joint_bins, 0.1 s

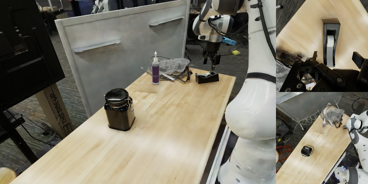R joints -45 26 -22 -104 13 127 -119, 273 -578 109, 0 2 -100, -70 71 2, 83. Camera 112 421 599, 48 -66 -58, -83 -55 -6

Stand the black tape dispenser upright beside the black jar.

127 131 129 128 129 131 127 247
